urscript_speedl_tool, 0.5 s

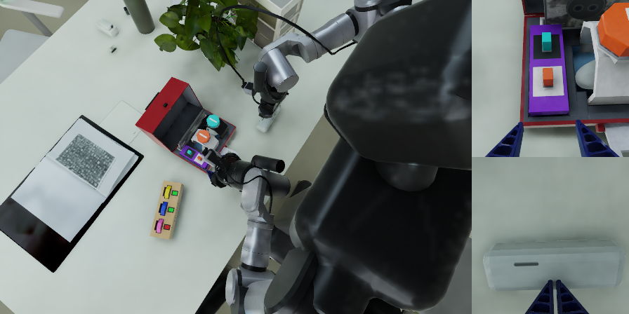R 129 872 415, 0 100 0, 53 0 85, 5. L -89 862 214, -63 68 38, 52 0 86, 49. Camera 918, 0 96 27, 100 0 0

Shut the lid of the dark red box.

speedl(in_tool([0.111, -0.086, -0.113, 0.00, 0.17, 0.00]), a=5) # right
rq_move(181) # right
speedl(in_tool([0.027, -0.178, -0.014, 0.00, 0.00, 0.00]), a=5) # left
rq_move(137) # left
